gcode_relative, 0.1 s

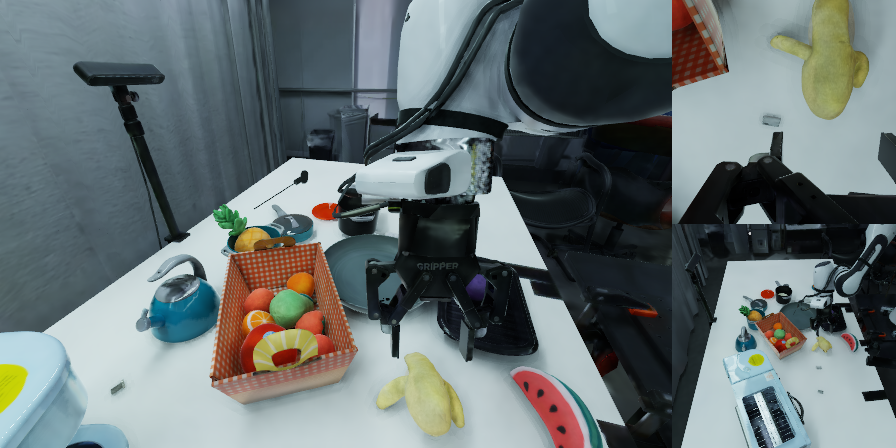R 503 185 150, -10 31 -94, -97 -25 2, 71. Camera 534 410 427, 27 -82 -50, -95 -31 0

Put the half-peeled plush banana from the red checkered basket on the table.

G91 G1 X-0.2 Y-0.1 Z-0.5 A0.0 B0.0 C0.0 S70.7
